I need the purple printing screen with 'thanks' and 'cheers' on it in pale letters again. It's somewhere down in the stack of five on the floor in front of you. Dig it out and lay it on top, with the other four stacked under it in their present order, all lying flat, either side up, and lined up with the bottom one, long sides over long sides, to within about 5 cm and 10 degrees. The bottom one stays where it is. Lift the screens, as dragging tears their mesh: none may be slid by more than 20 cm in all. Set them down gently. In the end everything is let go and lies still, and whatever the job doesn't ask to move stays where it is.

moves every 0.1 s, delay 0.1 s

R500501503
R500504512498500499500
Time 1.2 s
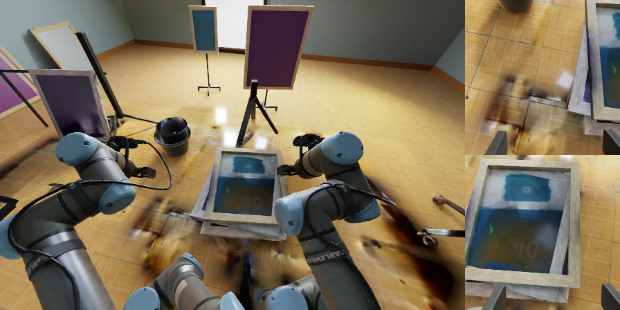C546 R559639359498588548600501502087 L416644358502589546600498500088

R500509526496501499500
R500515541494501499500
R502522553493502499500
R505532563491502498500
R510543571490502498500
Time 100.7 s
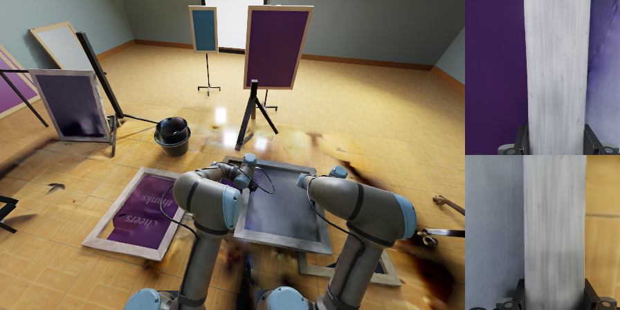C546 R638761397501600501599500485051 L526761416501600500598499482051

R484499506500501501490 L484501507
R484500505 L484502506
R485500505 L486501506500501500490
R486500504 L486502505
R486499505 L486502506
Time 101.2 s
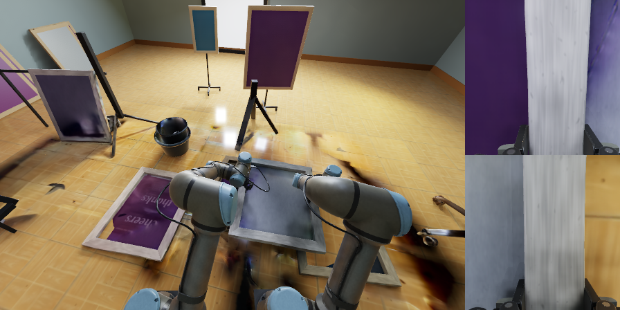C546 R632761399500600500599500484051 L519761419501600500598499482051

R484499506 L484502506
R484499506 L483502506
R484500506 L483502506
R484500506500501500490 L484502506
R484500506 L484502506
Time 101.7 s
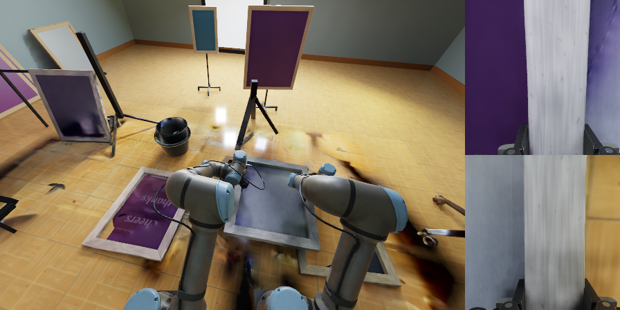C546 R625761401500600501599500484051 L513761422501600500598499481051

R486499505 L486501505500501501490
R486499505 L486501505
R486499505 L486502505
R484500506 L484502506
R484500506 L484502506
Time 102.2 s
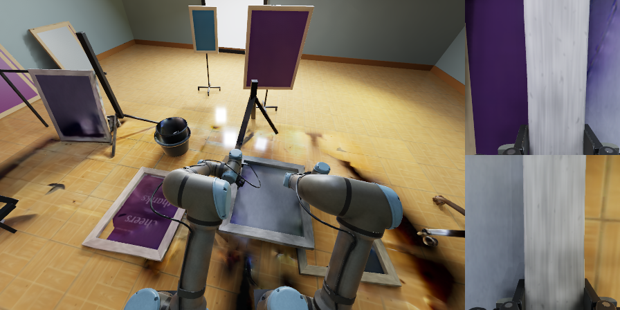C546 R619761403500600501599500483051 L506760425500600500598500480051

R483500505 L484502506
R484500505 L484502506
R484500505500501500490 L484502506
R486500505 L486502505
R486500504 L486502505
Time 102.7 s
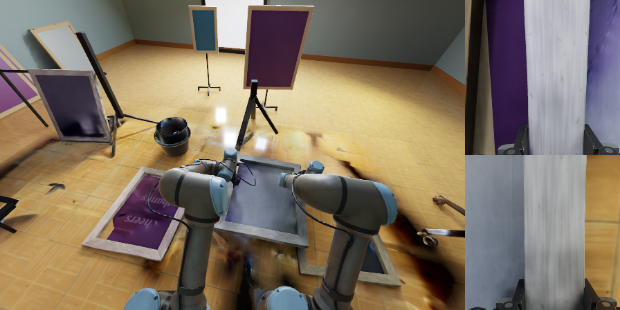C546 R612761406500600501598500483051 L499760428500600500598500480051

R486499505 L486502506499501500490
R484499506 L484502507
R484500506 L484502507
R484500505 L484504505
R484500505 L484504506
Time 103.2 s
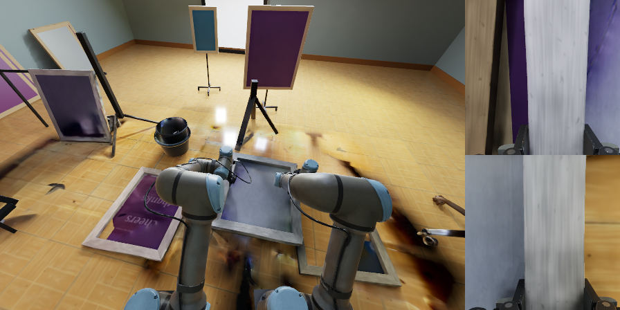C546 R605761408500600501598500482051 L493760431500600500598500479051

R484500505 L484504506
R486500505499501500490 L486504505
R486500504 L487504505
R486500504 L486504506500501500490
R485500506 L485504506
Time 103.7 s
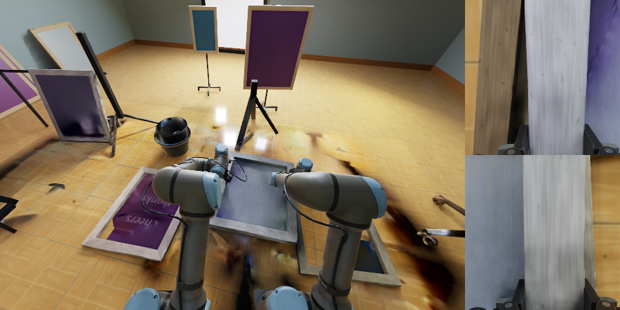C546 R598761410501600500598499481051 L487760434500600500598500479051

R484500506 L484504506
R485500506 L484504505
R484500506 L484504505
R485500506 L485504505
R487500505 L487504504
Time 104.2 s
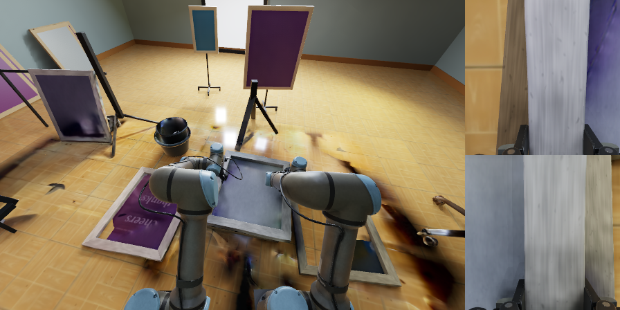C546 R591761412501600500598499481051 L480760437501600500598500478051

R489501505500501501490 L489505504
R490503504 L489507503
R489504504 L489507503499501501490
R490503504 L490507503
R491503503 L491506503
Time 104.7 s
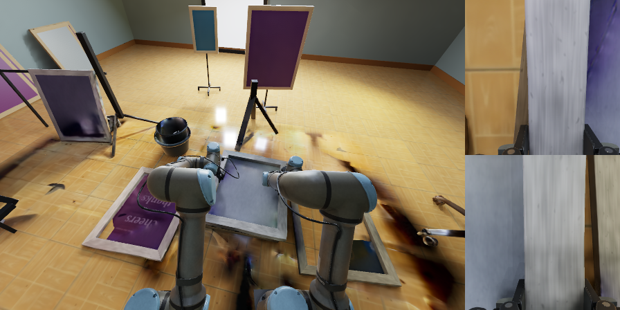C546 R587761414500600500598500480051 L475761439500600500597500478051

R492503503 L492507502
R493503503 L492506501
R494503502 L493506501
R495502502 L495505500
R497503501 L497507500
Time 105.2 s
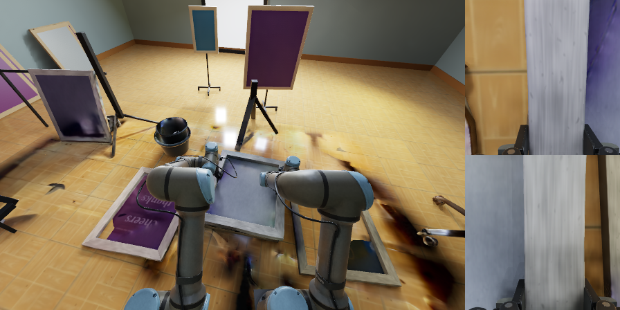C546 R583762415500600500598500480051 L472761441500600500597500477051

R498504501 L498508499
R499505501 L498509499
R499505501 L498508498
R499505500 L498508498
R499505500 L499508498
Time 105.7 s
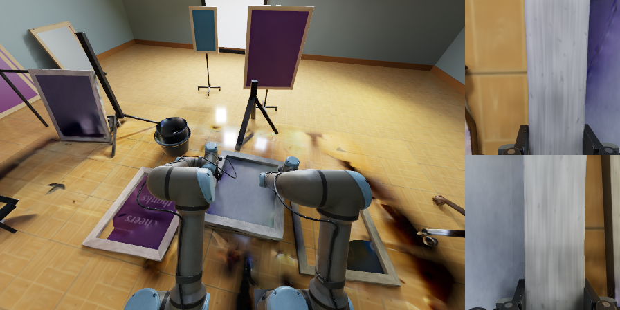C546 R583763416500600500598500480051 L471763441500600500597500477051

R499504500 L499508498
R499504500 L499508498
R499504500 L499507498
R499504500 L499507498
R499504500 L499507498
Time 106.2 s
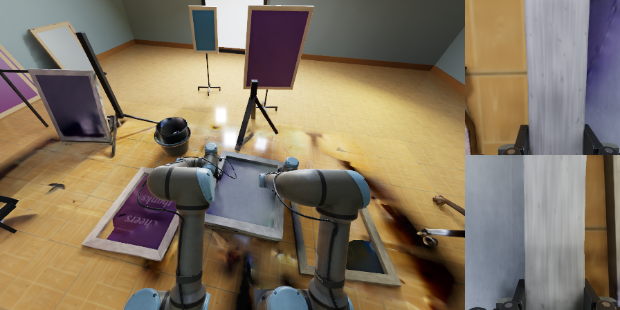C546 R583765416500600500598500480051 L471764441500600500597500477051

R499504499 L499508498
R499504500 L499508498
R499504499 L499507498
R499504500 L499507498
R499504500 L499507498
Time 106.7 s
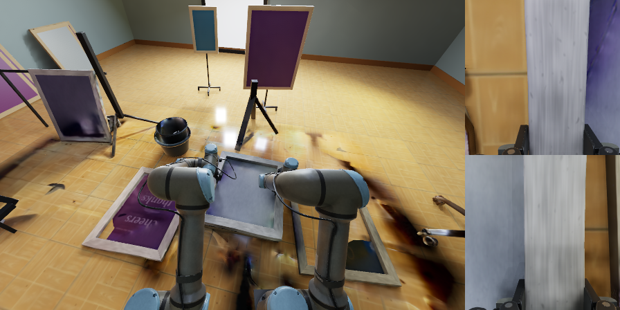C546 R583766416500600500598500480051 L471766441500600500597500477051

R499503500 L499506498
R499502500 L499505498
L499504498
L499504498
L499504498
L499504498
L499503498
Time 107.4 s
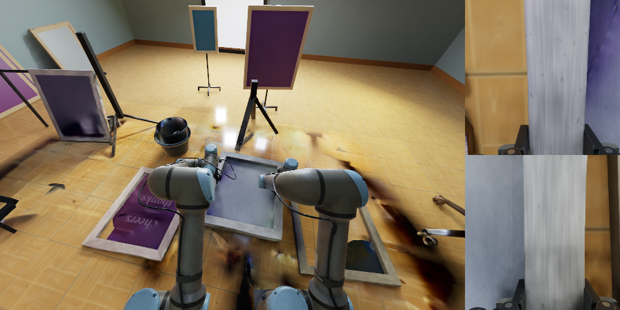C546 R582767416500600500598500480051 L471767441500600500597500477051

L500502499
hold
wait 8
R500500500500500500536 L500501499500500500537
R500500500500500500536 L500501499500500500537
R500499500500500500536 L500501499500500500537
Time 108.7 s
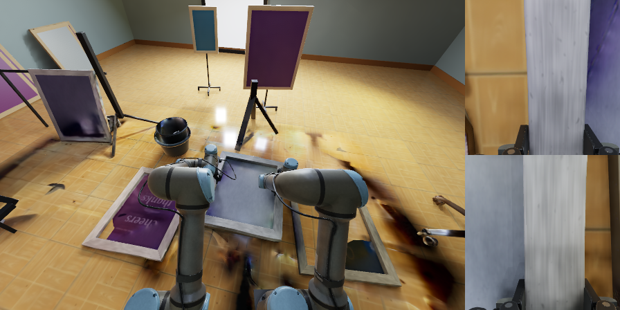C546 R582767416500600500598500480055 L471767441500600500597500477056

R501500499500500499528 L500500500500500500528
R501500499500500499516 L500499500500500500516
hold
R500494498 L500493500
R500488499 L500487500
